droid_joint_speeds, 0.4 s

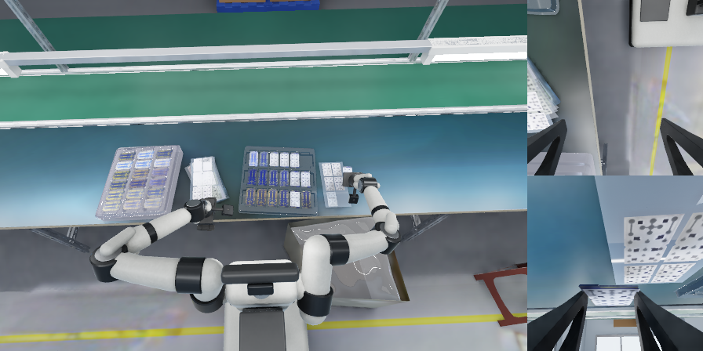R joints -38 61 -44 -74 -104 -29 -2, 525 -437 59, 59 -4 -81, 7 100 1, 43. L joints -76 77 -89 -133 6 43 -55, 300 215 153, -1 -2 -100, -100 1 1, 89. Camera -114 -9 1264, 48 -1 -87, -3 -100 -1

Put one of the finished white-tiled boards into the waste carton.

[0.06, 0.09, 0.01, 0.09, -0.06, 0.08, 0.18, 0.56, 0.00, 0.00, 0.00, 0.00, 0.00, 0.00, 0.00, 0.01]
